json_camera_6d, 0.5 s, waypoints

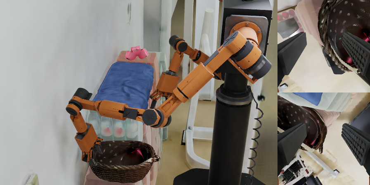R 83 89 2019, -33 90 29, 83 13 55, 56. L -178 276 1846, 20 66 73, 45 -72 53, 56. Camera 1264, 0 -88 -47
{"right": {"position": [0.083, 0.089, 2.019], "rotation": [-0.453, -0.421, 0.786, 0.828, 0.128, 0.546], "gripper": 0.056}, "left": {"position": [-0.178, 0.276, 1.846], "rotation": [-0.872, -0.219, 0.438, 0.447, -0.723, 0.527], "gripper": 0.056}}

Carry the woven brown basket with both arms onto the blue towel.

{"right": {"position": [0.075, 0.206, 1.988], "rotation": [-0.383, -0.410, 0.828, 0.854, 0.186, 0.487], "gripper": 0.058}, "left": {"position": [-0.178, 0.273, 1.847], "rotation": [-0.870, -0.224, 0.439, 0.451, -0.722, 0.526], "gripper": 0.058}}
